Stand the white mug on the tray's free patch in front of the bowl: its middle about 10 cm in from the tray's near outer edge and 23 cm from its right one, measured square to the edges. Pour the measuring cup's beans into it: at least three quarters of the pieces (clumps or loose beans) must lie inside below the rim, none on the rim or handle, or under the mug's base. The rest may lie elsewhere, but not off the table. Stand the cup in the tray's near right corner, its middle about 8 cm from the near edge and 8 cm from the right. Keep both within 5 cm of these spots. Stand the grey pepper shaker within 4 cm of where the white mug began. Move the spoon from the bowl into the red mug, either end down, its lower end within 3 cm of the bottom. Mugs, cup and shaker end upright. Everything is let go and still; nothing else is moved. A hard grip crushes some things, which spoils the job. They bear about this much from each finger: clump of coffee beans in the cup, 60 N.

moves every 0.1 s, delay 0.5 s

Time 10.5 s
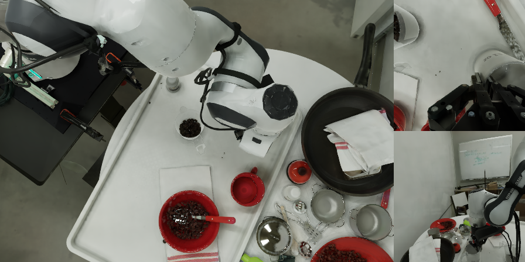C580 R543761295500600500594500535007e459620324

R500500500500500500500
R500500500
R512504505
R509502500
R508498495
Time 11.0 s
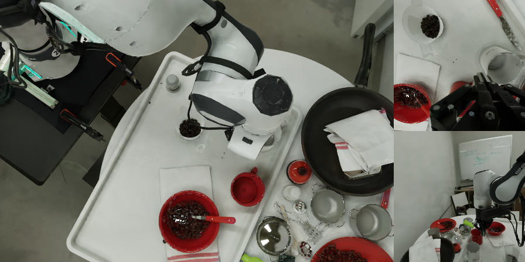C580 R533741289500600498594501533000e446607328

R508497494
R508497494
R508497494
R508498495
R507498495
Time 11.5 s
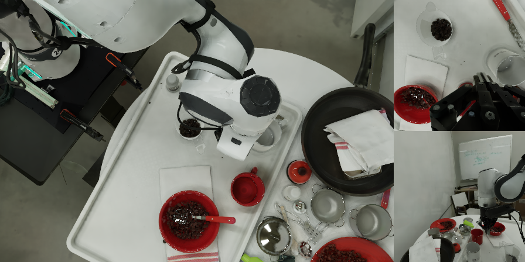C580 R528740290499600498594502533000e443605330

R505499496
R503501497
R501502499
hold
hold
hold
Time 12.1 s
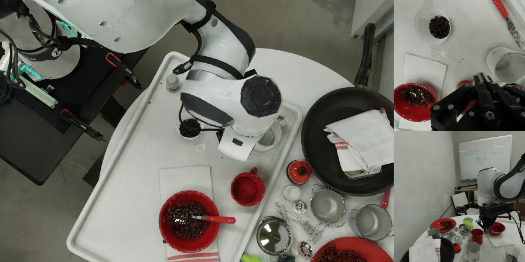C580 R530739289500600497594500533000e443605329

R500498502
R499498502
R507506504501500501514
R514514507501500501510
R517518507502500501522
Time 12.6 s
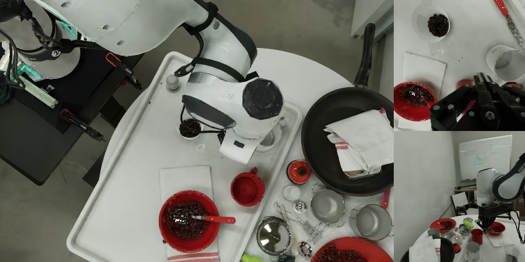C580 R531740288500600497594501533000e444606329

R518521507502500501513
R518522506501501501527
R518521506501501500518
R518527506501502500519
R518530506501502500513
R517532505
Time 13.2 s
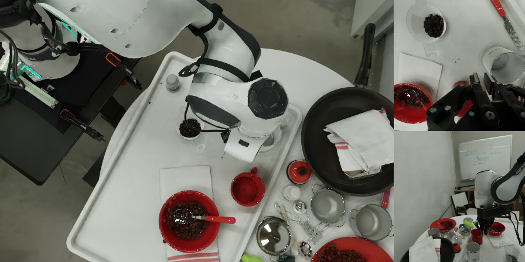C580 R534743289500600498594500534017e446608328

R515528504
R512525503
R508520501
R506516500
R505513500
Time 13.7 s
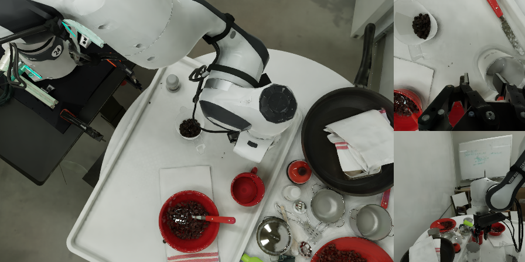C580 R538751291499600501594501535044e453613325

R504512499
R504509499
R503509499
R503510499
R502509499
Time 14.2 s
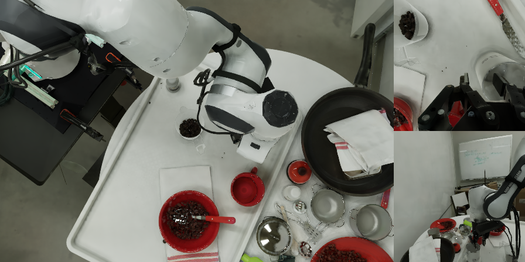C580 R540759292499600502594501535044e457619323

R502507499
R502505499
R502503499
R502502499
R502502499
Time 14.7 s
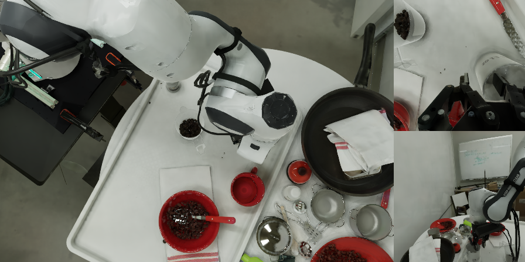C580 R541762292499600502594500535044e459620322

hold
R500501499499500500460
R499500499500500500460
R499500499500500500460
R499500499500500500469
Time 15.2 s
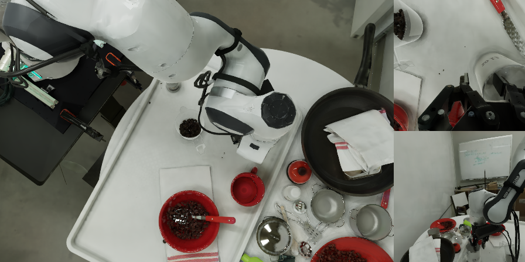C580 R541763293499600501594500534044e460621322

R499500500500500500478
R500500500500500500487
R498500502501500501492
R497501502501499501493
R497501502501499501493
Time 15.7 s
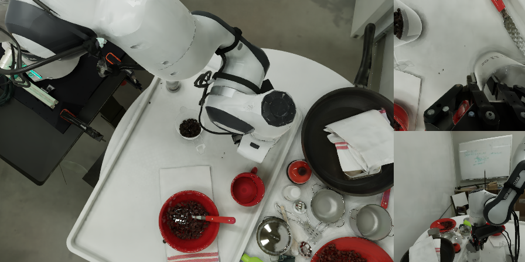C580 R541764292499600500594500533018e460621323

R497501502
R497501502
R497501502
R497501502
R497501502
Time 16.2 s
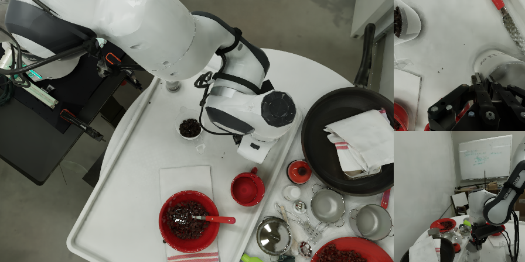C580 R542763292500600500594500533007e460621323

R497501502
R497501502
R498501502
R498501502
R498501502
R498501502
R498501502
R497479501
R495458501
R488437496
R484418491
R486429492500501496493
R471434490500501496493
R458442488500501496493
R451454486501501496493
R449462485501501496493
R450468485500501496493
